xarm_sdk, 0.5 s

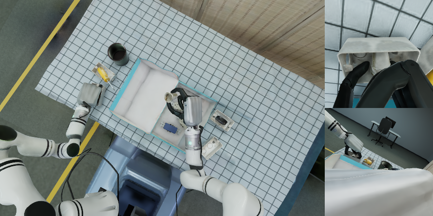R 435 71 229, -1 99 -17, 89 8 44, 33, tips -19 92 118, -36 120 140, -31 78 85, -43 79 67, -60 77 59. L 313 396 28, 13 -15 -98, 97 23 9, 35, tips 10 92 119, 31 122 145, 30 81 88, 41 81 70, 55 84 57. Camera 346 61 905, 6 3 -100, 45 -90 0
right.set_servo_cartesian([435.2, 70.6, 228.8, 110.5, -61.7, 162.2])
right.set_gripper_position(289)
right.move_thumb(-19.1, 92.0, 118.3)
right.move_index(-36.3, 120.1, 139.7)
right.move_middle(-31.3, 77.9, 84.8)
right.move_ring(-43.2, 79.2, 67.0)
right.move_little(-60.4, 77.1, 59.3)
left.set_servo_cartesian([313.0, 396.4, 27.9, 174.5, 10.1, 102.6])
left.set_gripper_position(307)
left.move_thumb(10.0, 92.0, 118.9)
left.move_index(30.6, 121.6, 144.9)
left.move_middle(30.2, 80.8, 87.8)
left.move_ring(40.9, 80.8, 69.8)
left.move_little(54.9, 83.7, 56.7)

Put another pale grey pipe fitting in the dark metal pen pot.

right.set_servo_cartesian([435.3, 70.6, 228.8, 110.6, -61.7, 162.1])
right.set_gripper_position(0)
right.move_thumb(-19.2, 91.8, 118.5)
left.set_servo_cartesian([352.1, 394.6, 107.6, 174.4, 12.5, 103.6])
left.set_gripper_position(0)
left.move_thumb(9.9, 92.2, 118.6)
left.move_index(30.5, 122.4, 145.1)
